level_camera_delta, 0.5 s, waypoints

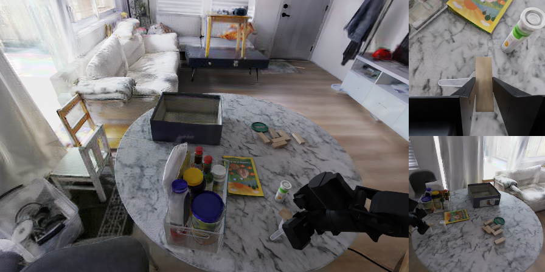R 290 528 293, -28 86 43, 84 0 55, 21. Camera 595, 4 63 78, 100 -6 0

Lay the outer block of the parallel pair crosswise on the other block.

R500501500500499500520
